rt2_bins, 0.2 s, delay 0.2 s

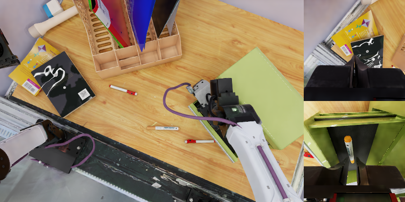R 296 -195 55, 21 -4 -98, 86 -48 20, 21. L 191 494 152, 29 30 -91, 71 -70 0, 0. Camera 155 1 749, 15 6 -99, 40 -92 0

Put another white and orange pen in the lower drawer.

0 128 128 128 128 128 128 182 128 128 128 128 128 128 255
